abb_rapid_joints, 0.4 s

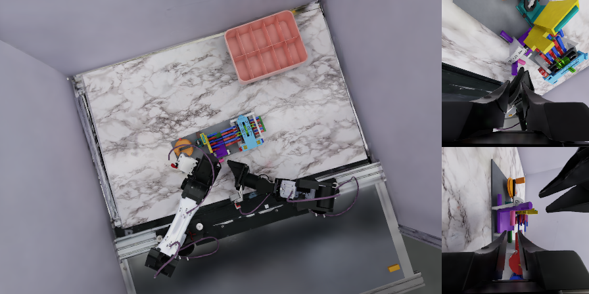R joints 66 102 17 71 10 -75, 216 18 82, 56 80 -23, 32 5 95, 24. L joints -42 81 67 -58 -4 -89, 216 83 152, 28 -16 -95, 69 -65 31, 23. Camera 228 49 1462, 5 -1 -100, -29 -96 0
T_ROB_R: MoveAbsJ [65.6,101.5,17.5,71.1,10.1,-74.9], vmax, fine, tool0;
T_ROB_R: g_MoveTo 23.6;
T_ROB_L: MoveAbsJ [-42.0,80.5,67.1,-57.9,-3.6,-89.0], vmax, fine, tool0;
T_ROB_L: g_MoveTo 23.4;

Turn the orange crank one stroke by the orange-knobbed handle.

T_ROB_R: MoveAbsJ [66.3,98.6,15.1,70.9,9.8,-74.6], vmax, fine, tool0;
T_ROB_R: g_MoveTo 22.7;
T_ROB_L: MoveAbsJ [-42.3,80.4,67.9,-58.6,-3.6,-89.2], vmax, fine, tool0;
T_ROB_L: g_MoveTo 23.5;
